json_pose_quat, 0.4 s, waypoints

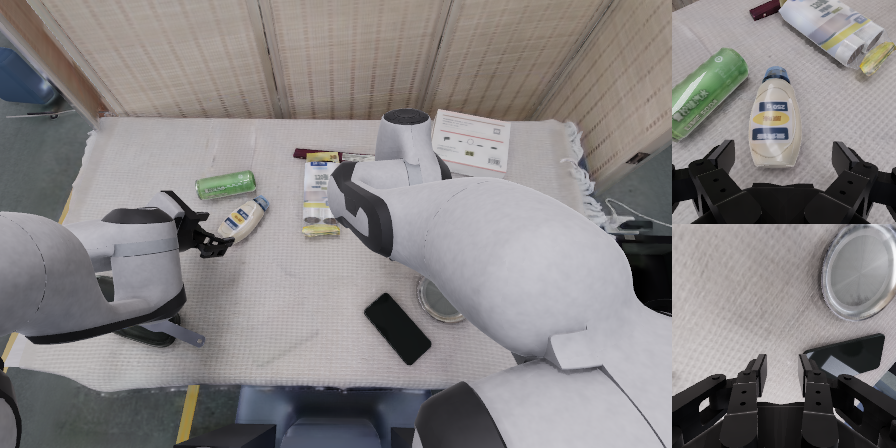R 469 -130 107, -31 -2 -95, -79 -56 27, 29. L 517 262 96, 45 -40 -80, -66 -75 0, 85. Camera 196 -31 861, 40 2 -92, 2 -100 -2
{"right": {"position": [0.469, -0.130, 0.107], "rotation": [0.084, 0.871, -0.464, -0.135], "gripper": 0.029}, "left": {"position": [0.517, 0.262, 0.096], "rotation": [0.113, 0.886, -0.336, 0.298], "gripper": 0.085}}

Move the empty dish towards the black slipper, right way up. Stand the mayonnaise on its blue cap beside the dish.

{"right": {"position": [0.475, -0.264, 0.086], "rotation": [0.137, 0.723, -0.662, -0.139]}, "left": {"position": [0.535, 0.261, 0.087], "rotation": [0.117, 0.886, -0.324, 0.312]}}
